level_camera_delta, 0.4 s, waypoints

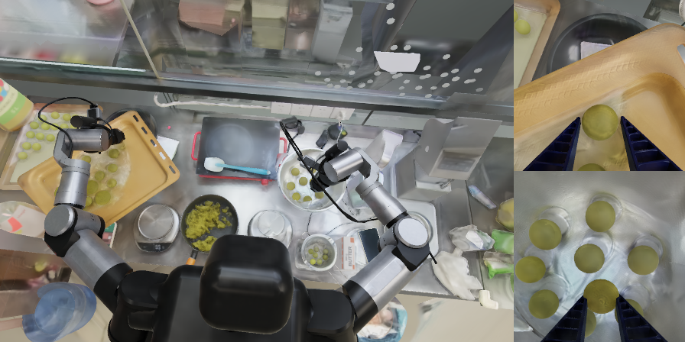R 245 1088 362, -20 97 15, 58 -1 82, 32. L -537 1031 518, -13 86 50, 97 0 25, 47. Camera 1195, 1 94 35, 100 -2 0

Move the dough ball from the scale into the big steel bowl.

R501511500500500500498 L500500500500500500501
